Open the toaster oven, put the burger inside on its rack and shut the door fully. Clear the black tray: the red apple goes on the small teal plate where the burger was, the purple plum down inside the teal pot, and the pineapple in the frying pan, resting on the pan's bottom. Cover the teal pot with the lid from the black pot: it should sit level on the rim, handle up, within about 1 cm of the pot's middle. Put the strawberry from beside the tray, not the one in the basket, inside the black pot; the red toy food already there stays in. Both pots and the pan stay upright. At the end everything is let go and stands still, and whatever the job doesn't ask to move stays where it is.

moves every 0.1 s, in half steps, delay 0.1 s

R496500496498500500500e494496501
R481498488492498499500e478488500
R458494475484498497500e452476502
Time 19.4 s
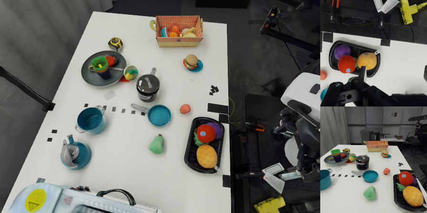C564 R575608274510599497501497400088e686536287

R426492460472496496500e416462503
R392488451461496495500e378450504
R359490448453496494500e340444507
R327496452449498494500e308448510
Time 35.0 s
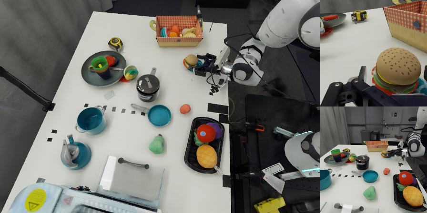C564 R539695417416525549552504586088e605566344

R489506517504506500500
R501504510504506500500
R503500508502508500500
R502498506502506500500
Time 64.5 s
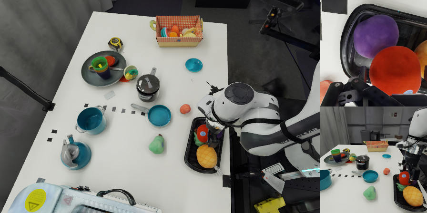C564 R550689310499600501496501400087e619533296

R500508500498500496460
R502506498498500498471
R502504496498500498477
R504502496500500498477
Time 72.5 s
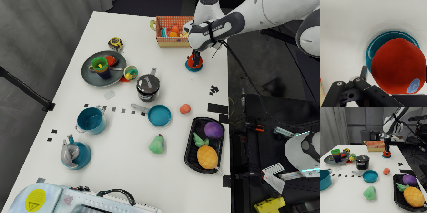C564 R546698418500600500495500400084e600564338

R498490500
R500492500
R500492498
R502494498
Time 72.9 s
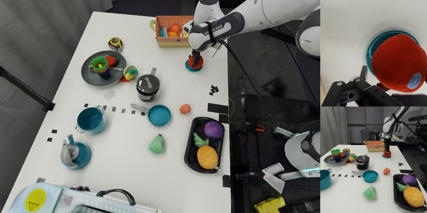C564 R545698418500600501495501400084e600564338

R502494496
R503448494500506500500
R503400490500512500500
R511382459498528500500
R520382424498544498500
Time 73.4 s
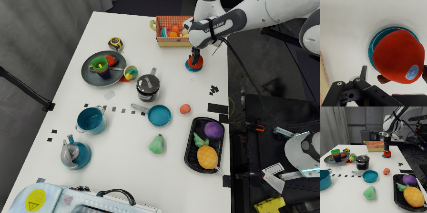C564 R544690419498600501492501400084e602560335

R531420393498546496500
R536460375498542494500
R539488370498538494500
R536502403500530496500
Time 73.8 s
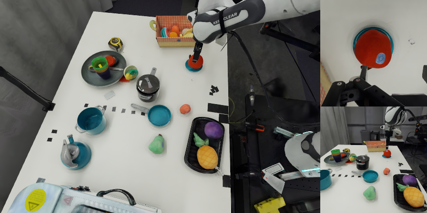C564 R545679405499600499472499404084e606550327

R535504413504530496500
R535502415504532498500
R534498405504534498500
R529494419504528498500
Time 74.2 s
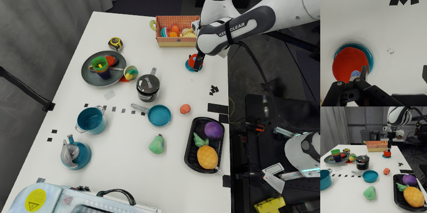C564 R547681392500600499459499409084e609545321

R531492415504528498500
R531490413504530498500
R534492407504534498500
R532492421504526498500
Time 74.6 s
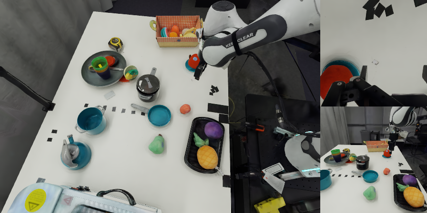C564 R549681380500600498447498415084e612540315

R531490419506526499500
R531490417506528499500
R533490409506532499500
R530492421504526500500
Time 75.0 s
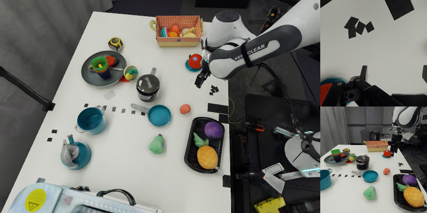C564 R551681368500600499436499423084e615537310

R529490419504528500500
R529490417504530500500
R531490409504532500500
R526492424504526500500
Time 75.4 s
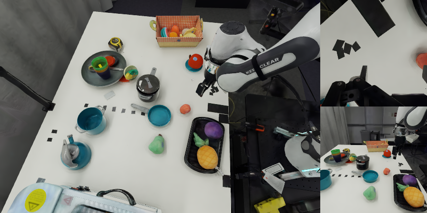C564 R553680356501600499427500432084e620534306

R527490419504526502500
R527490417504530502500
R529490409504532502500
R524490422502526502500
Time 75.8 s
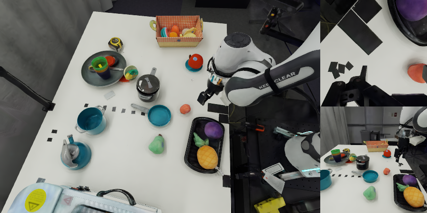C564 R556680344502600499418501442084e624532302

R523490418502526504500
R523490416502528504500
R523492416504530502500
R521492420504526502500
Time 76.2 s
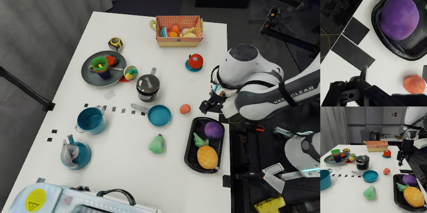C564 R558680333502600499412501453084e628530299

R518498432502522504500
R516504447502518504500
R515508459502516504500
R513510467502514502500
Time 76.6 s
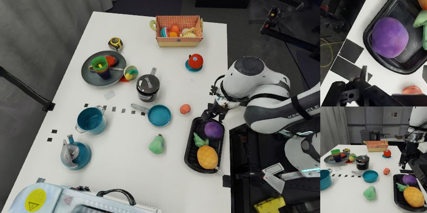C564 R559681324502600499408501461084e631529297

R510508471502512502500
R508506473502510502500
R506506475502510502500
R506508475502510502500
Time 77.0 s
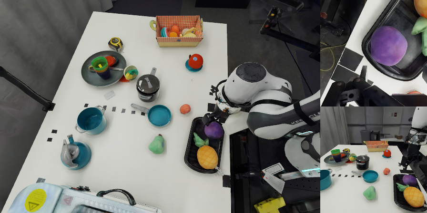C564 R560682321502600499406501465084e631529297

R508510475502510502500
R506508481502508502500
R507506485502506502500
R505504492502506502500
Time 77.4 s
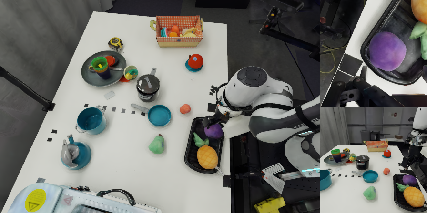C564 R561683318502600499406501467084e630529296

R503504494
R503502494
R503502494
R503502494
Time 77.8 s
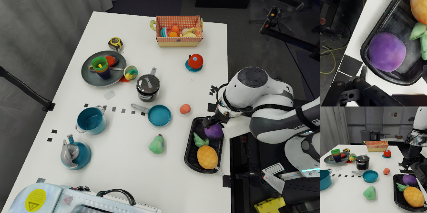C564 R561683318501600499405501468084e630529296

R504502496
hold
hold
R500498504
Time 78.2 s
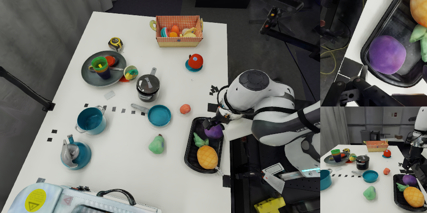C564 R561684317501600500405501469084e630529296

R500498504
R500498504
hold
hold
